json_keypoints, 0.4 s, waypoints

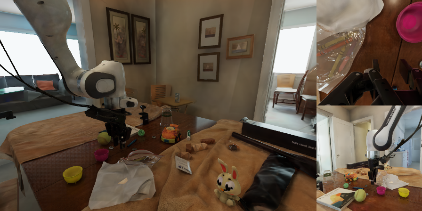R 482 102 54, 1 0 -100, -25 97 0, 38. Camera 213 -468 385, 63 73 -25, 76 -65 0
{"arm": {"points": [481.2, 101.9, 173.8, 489.2, 73.8, 53.8, 474.7, 130.1, 53.8]}}

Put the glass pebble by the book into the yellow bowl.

{"arm": {"points": [481.1, 138.7, 185.4, 502.1, 119.3, 65.3, 459.9, 159.0, 65.5]}}
